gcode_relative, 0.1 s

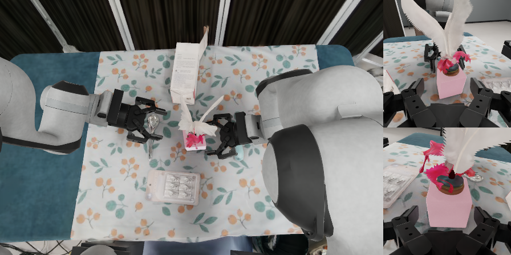R 425 -33 44, -10 89 -45, 97 18 13, 85. L 433 111 117, -3 -95 -32, -100 4 -3, 72. Camera 152 -10 844, 36 3 -93, 9 -100 0

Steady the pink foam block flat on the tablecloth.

T1 G91 G1 X2.0 Y-14.5 Z11.4
T2 G91 G1 X-0.3 Y-1.0 Z-0.3 A-0.1 B0.0 C-0.3 S72.1
